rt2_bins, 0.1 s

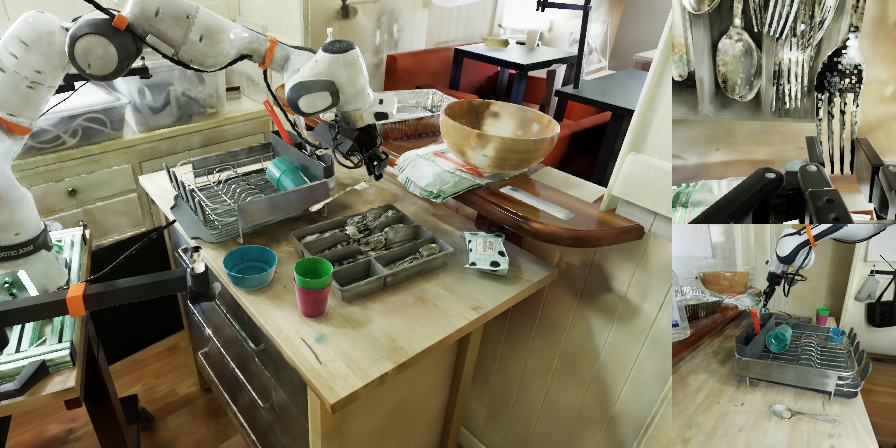R 811 -91 158, 34 12 -93, -21 98 5, 21. Camera 314 -1074 684, 32 79 -52, 93 -37 1

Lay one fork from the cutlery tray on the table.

0 123 127 132 128 130 129 255
